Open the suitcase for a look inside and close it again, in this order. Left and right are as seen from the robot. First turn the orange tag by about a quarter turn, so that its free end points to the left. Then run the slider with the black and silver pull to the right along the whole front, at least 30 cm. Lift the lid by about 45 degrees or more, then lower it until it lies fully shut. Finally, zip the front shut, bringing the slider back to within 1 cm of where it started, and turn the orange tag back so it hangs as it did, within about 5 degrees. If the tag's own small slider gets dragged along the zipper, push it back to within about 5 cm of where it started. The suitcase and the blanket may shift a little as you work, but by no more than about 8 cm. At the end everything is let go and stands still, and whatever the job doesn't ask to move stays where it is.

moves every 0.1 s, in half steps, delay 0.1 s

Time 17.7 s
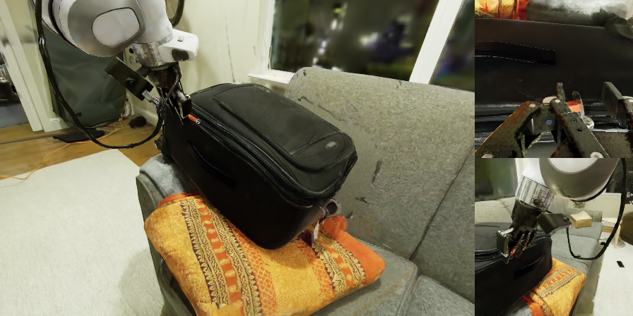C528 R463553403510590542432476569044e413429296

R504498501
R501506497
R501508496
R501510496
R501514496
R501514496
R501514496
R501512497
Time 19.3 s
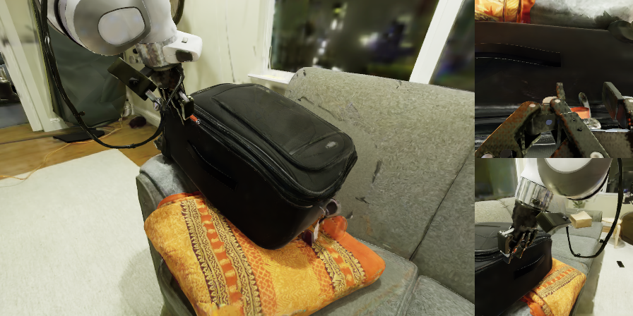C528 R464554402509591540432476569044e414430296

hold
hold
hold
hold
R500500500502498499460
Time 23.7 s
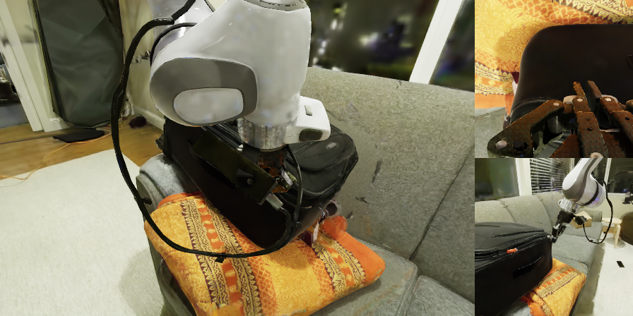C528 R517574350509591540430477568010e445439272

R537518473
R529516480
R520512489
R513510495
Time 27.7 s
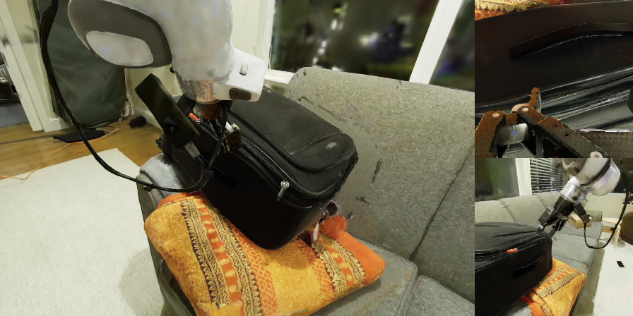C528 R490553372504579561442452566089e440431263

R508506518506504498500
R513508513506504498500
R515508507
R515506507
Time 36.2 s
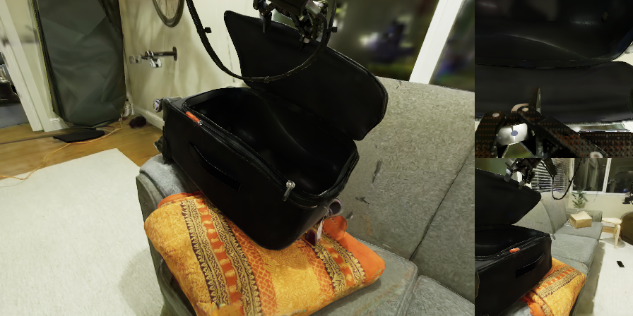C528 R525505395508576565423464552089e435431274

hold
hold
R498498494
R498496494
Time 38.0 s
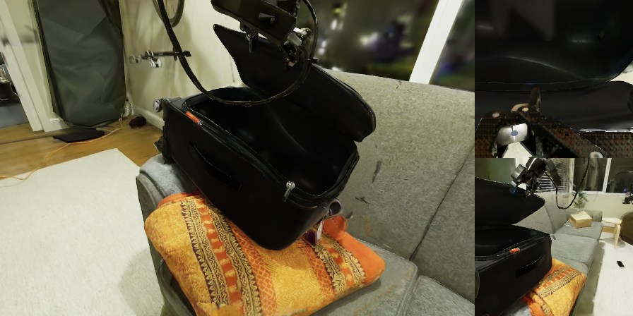C528 R516518391504577564423462552089e435429272

R442576461500500494500
R446570466500500494500
R449576469
R454580471500500494500
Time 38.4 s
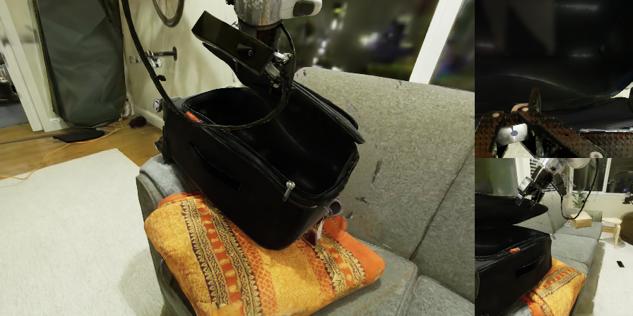C528 R509528388505577563423462552089e434429271

R464572476500500494500
R468578479
R471580482502502495500
R476576485502502495500
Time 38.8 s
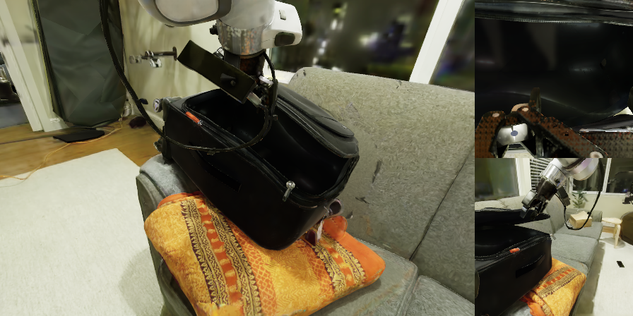C528 R503539386505578563423463552089e437431271

R478572486502502495500
R484556484502500493500
R489544480502500493500
R491532480502502493500
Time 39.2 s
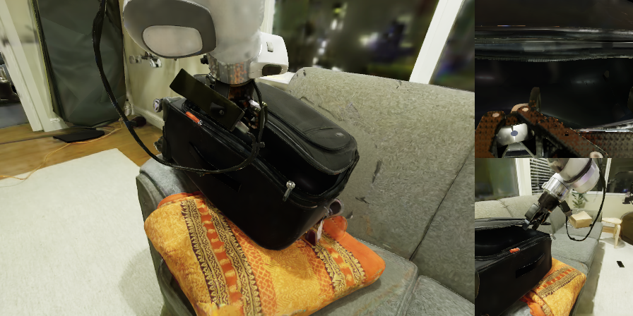C528 R500549385504578563423462552089e441435271

R488528479502502493500
R485524475502502493500
R480522471500502494500
R473516465500502494500
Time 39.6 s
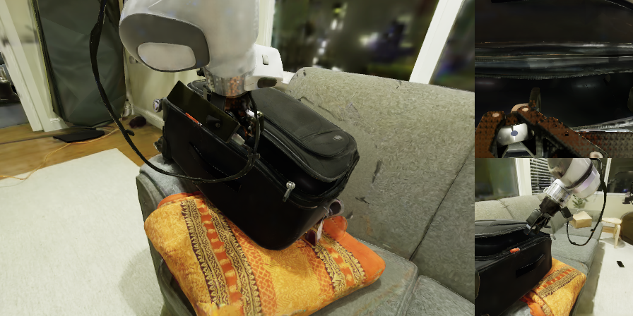C528 R498553384504577564423462552089e444437270

R469512460500500494500
R479508439500500494471
R489508419497500492471
R508508400496502493475
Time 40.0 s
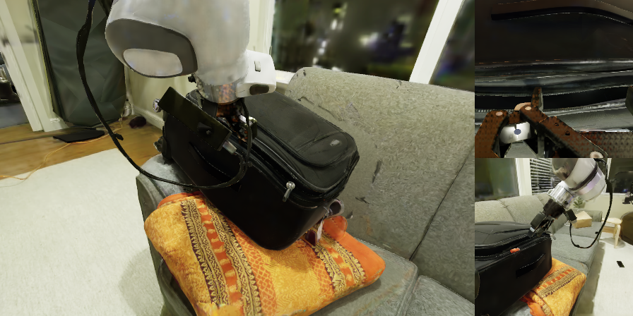C528 R496554380504576564423461551075e445437265

R518510390492504494485
R520512385488504496495
R520510392484502497500
R518508399483500499500
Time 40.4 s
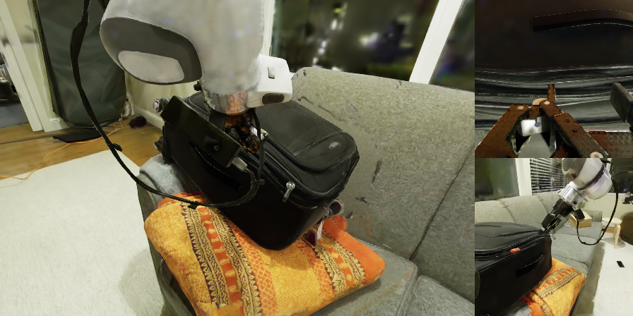C528 R503555367507578563425463555060e445436259

R522508402480500498500
R525508405480500498500
R532512407479502501500
R540518412479502501500
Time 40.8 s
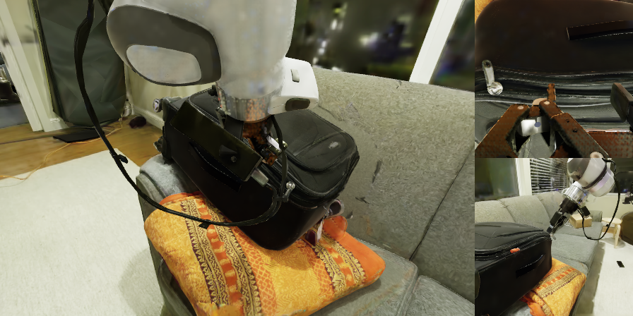C528 R509556355507582557425466557060e443433258

R546520419479504501500
R533514440484504501500
R534524452484504503500
R539534459482506504500
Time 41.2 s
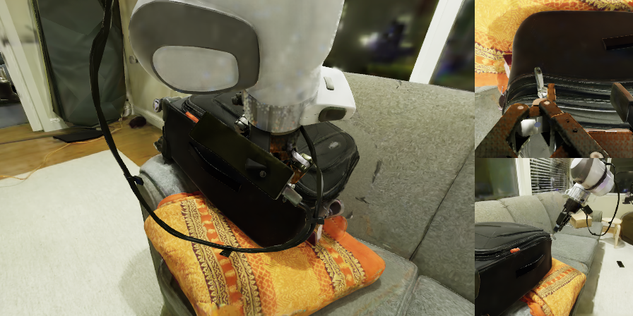C528 R517560345508586550427471561060e442433260

R536536464484506503500
R528546482486504503500
R518552498491504503500
R510552505492502503500
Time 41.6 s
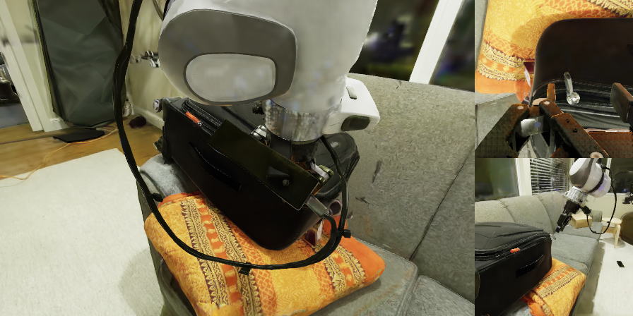C528 R523564341508590543428475565060e444435263

R506548511
R503542509
R503534509
R503530508
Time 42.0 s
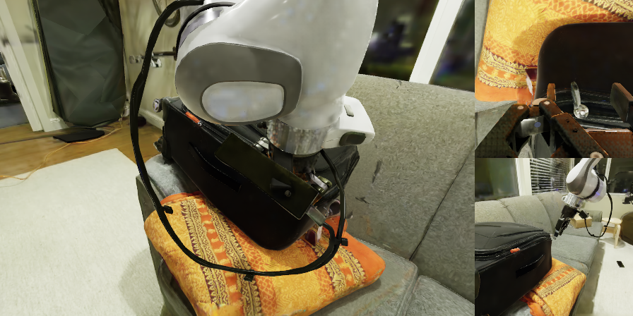C528 R524570343506590542428475565060e446439266

R503522503
R501520502
R501520502
R501522504
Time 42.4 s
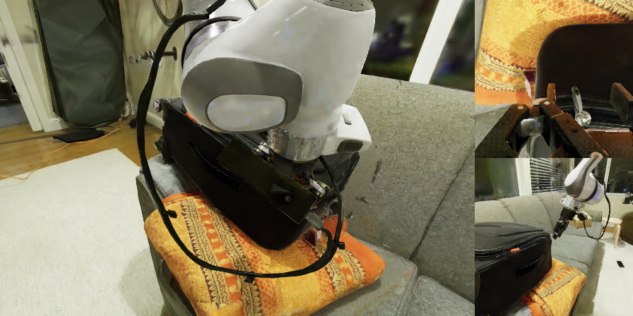C528 R524573344505591542428474565060e448441267

R501522504
R503520503
R502514499499504496500
R503510497499504496500
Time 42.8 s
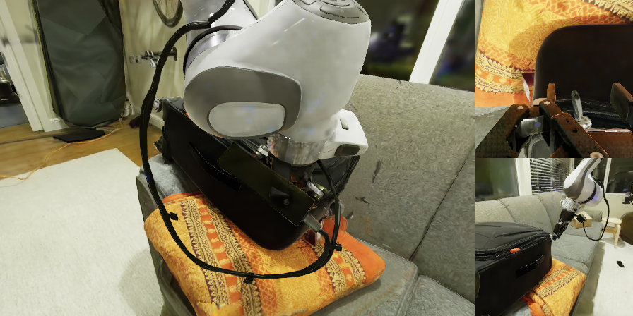C528 R524575346505591542428474565060e449442268

R502508495499504496500
R502506495499504496500
R501508496
R499508496
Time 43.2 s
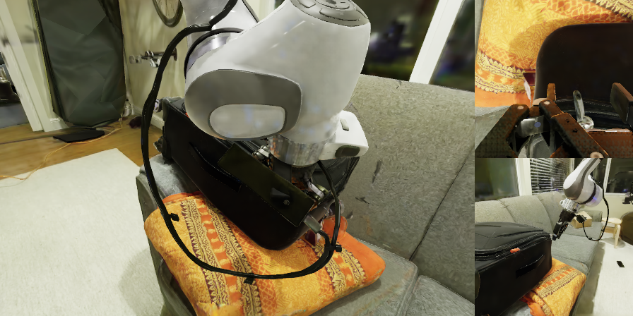C528 R524575345506591542429474566060e449442268

R497506497
R494502496
R494500496
R494498496
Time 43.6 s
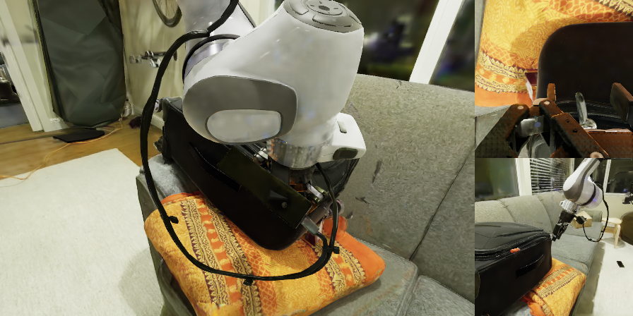C528 R524576346507591542429475566060e449443268

R497496497
R497496497
R497496497
R497496497
R497494499
R499494498
R499494498
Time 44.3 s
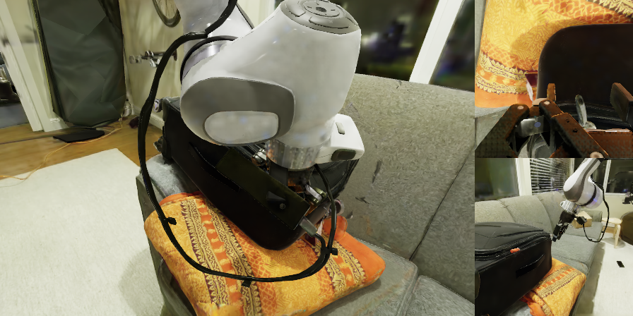C528 R524576345507591542429475566060e449443268

hold
hold
hold
hold
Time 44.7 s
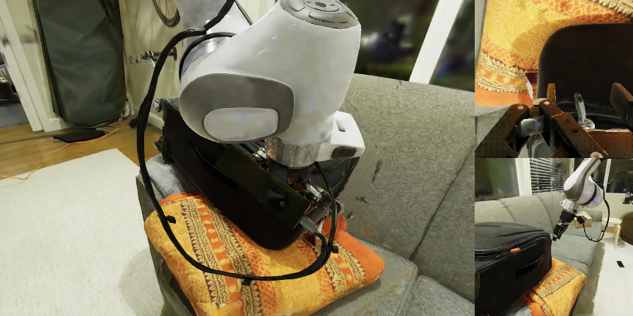C528 R524575345508591541429476566060e449442268

hold
R500502500500500500460
R500502500500500500460
R500502500500500500460
R500500500500500500460
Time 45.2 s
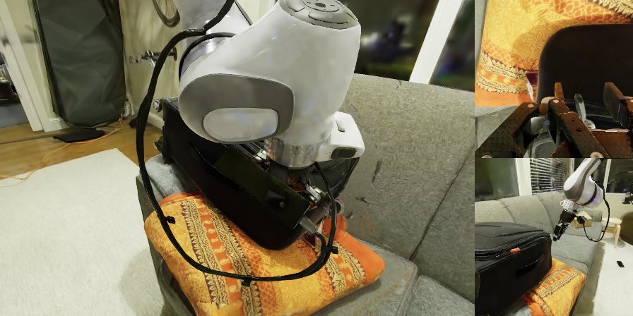C528 R524575345507591541429476566036e449442268

R500500500500500500463
R500500500500500500473
R501500502500500500483
R499500503500500500492
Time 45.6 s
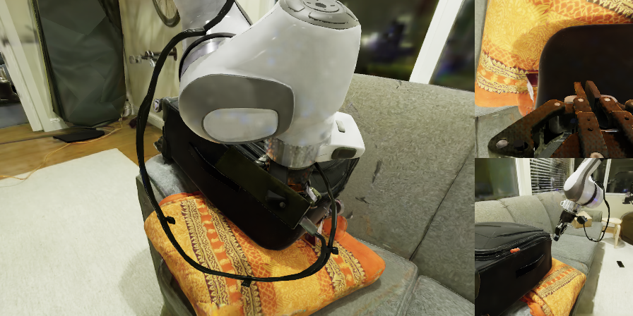C528 R524575345508591541429476566008e449442268

R501500502500500500492
R501500502500500500492
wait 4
R494498508
R487496513
R472490529
R457486542
R439480557
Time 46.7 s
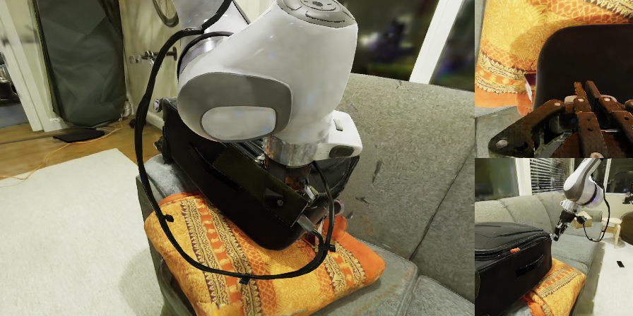C528 R522575347507591541429475566008e448441270

R430476566
R442482553
R441480556
R440480559
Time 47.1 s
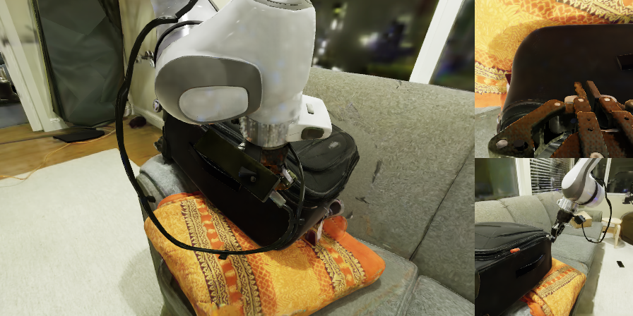C528 R514572355507591541429476566008e444438273

R452484546
R446482552
R441480556
R454486545
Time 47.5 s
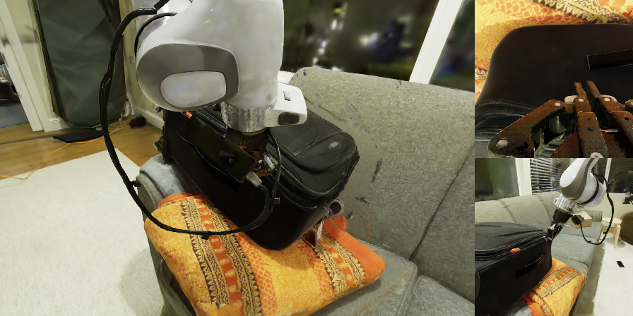C528 R507570361507591541429476566008e441436276

R447482550
R443482555
R453486543
R447482550
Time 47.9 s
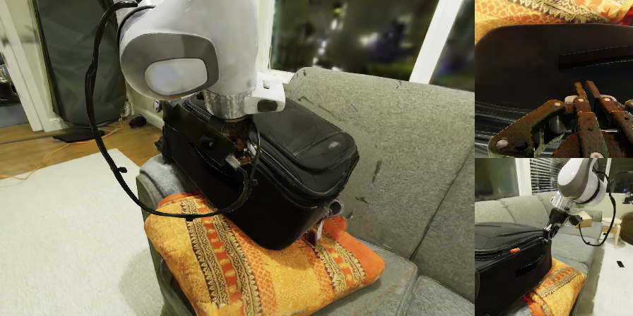C528 R499567368507591541429476566008e436434280

R441482556
R453486543
R447484550
R442482553
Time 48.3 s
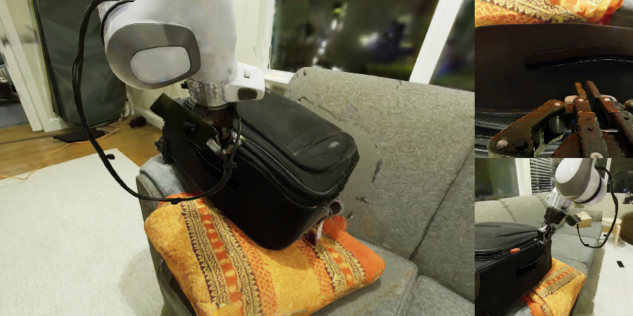C528 R492564375507591541429476566008e432432283

R455486543
R447484550
R442482553
R455486543
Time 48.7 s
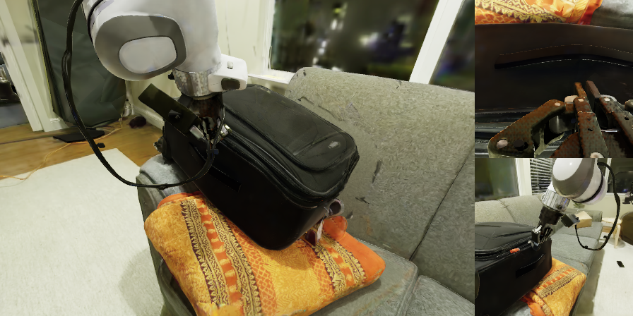C528 R484562382507591541429475566008e427431286

R448484547
R444482553
R457486540
R448484547
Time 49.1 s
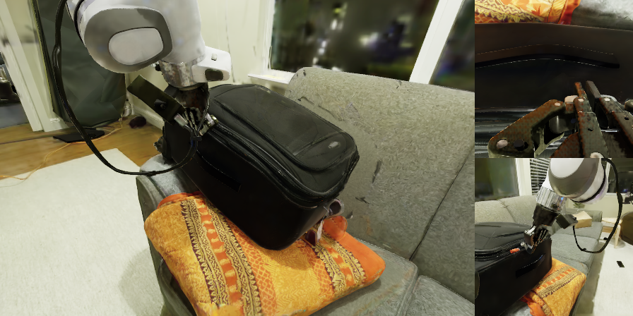C528 R477559389507591541430475567008e423430290

R444482553
R455486543
R452484546
R450484546
